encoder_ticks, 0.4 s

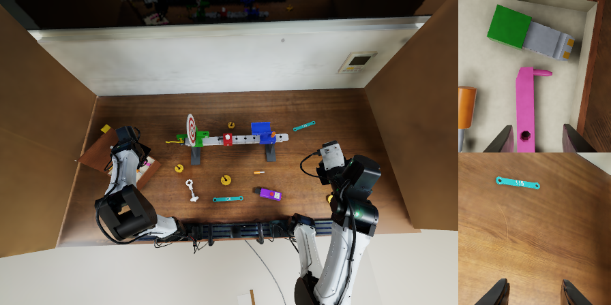R joints -20 45 63 -57 0 -39, 226 -326 307, 73 -27 -63, 13 -85 51, 31. L joints 23 96 67 -41 -13 -39, 326 430 108, 20 33 -92, 90 -43 4, 29. Camera 40 22 909, 35 0 -94, -3 -100 -1
1824,2557,2760,1401,2053,1609,31,2310,3141,2805,1584,1900,1608,29

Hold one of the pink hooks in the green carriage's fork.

1824,2557,2760,1401,2053,1609,32,2317,3188,2782,1616,1899,1613,29
